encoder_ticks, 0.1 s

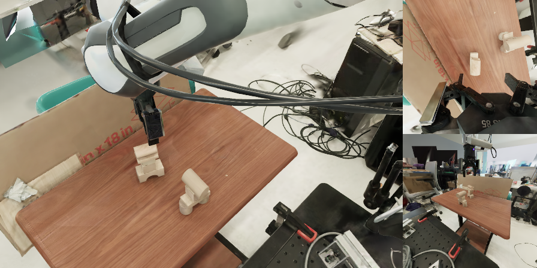R joints -2 18 7 -112 -3 131 -63, 610 45 176, 0 0 -100, -94 35 0, 87. Camera 161 310 736, 49 -45 -75, -68 -73 0
2025,2248,2124,771,2009,3535,1331,87

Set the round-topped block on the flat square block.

done
